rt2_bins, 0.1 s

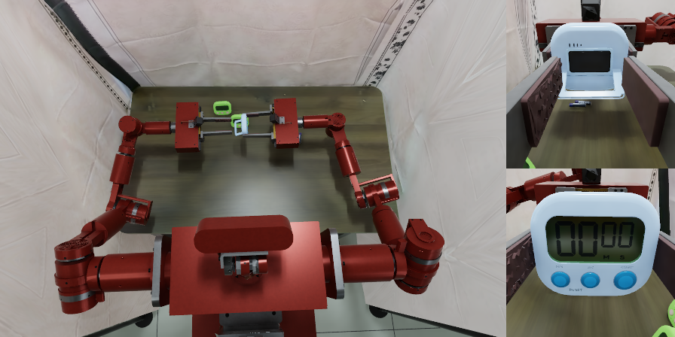R 460 -5 185, 1 100 -5, 100 -1 -1, 69. L 458 56 190, 1 -100 -3, -100 -1 0, 38. Camera -16 -18 1202, 30 0 -95, -4 -100 -1

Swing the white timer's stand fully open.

0 128 128 128 128 128 128 108 128 130 130 128 128 128 151
